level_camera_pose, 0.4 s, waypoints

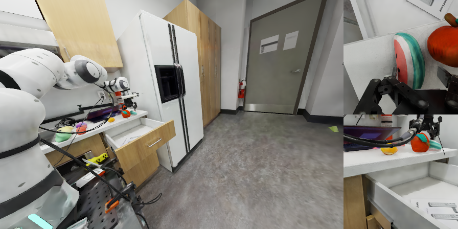R -459 230 948, 2 99 -10, -83 -4 -56, 81. Camera 452, -5 31 95, 99 15 0
R385557487502599490417496444081

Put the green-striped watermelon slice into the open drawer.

R387559489506599492417500444036
